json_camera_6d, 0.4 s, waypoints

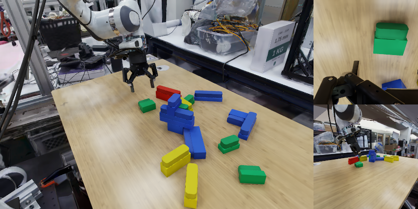R -59 -63 826, 15 96 24, 88 -24 40, 88. Camera 494, -6 -83 -55
{"arm": {"position": [-0.059, -0.063, 0.826], "rotation": [-0.445, -0.149, 0.883, 0.882, -0.240, 0.404], "gripper": 0.088}}

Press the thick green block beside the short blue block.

{"arm": {"position": [-0.055, -0.028, 0.864], "rotation": [-0.366, -0.056, 0.929, 0.895, -0.296, 0.334], "gripper": 0.088}}
